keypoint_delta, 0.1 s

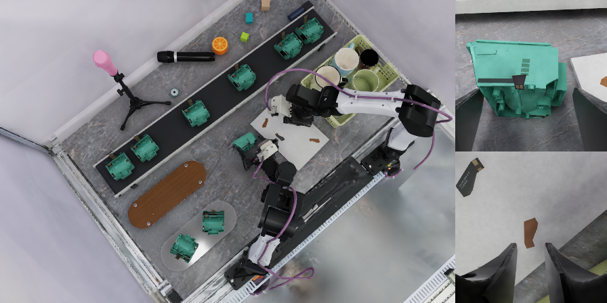R 239 1353 376, -37 93 2, 6 1 100, 26. L 76 1356 288, -58 16 80, 81 2 59, 81. Camera 1402, 0 98 19, 100 0 0

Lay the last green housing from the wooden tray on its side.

R494512500503502505502502496 L499500500503499502496499497
